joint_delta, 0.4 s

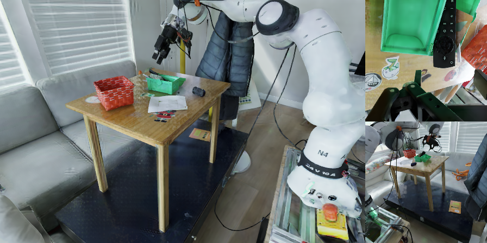R joints -41 46 38 -56 12 98 -29, 748 -116 120, 17 60 -78, -30 79 54, 72. Camera 142 670 369, 43 -74 -52, -86 -51 0

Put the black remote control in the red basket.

R500497506466501530495479
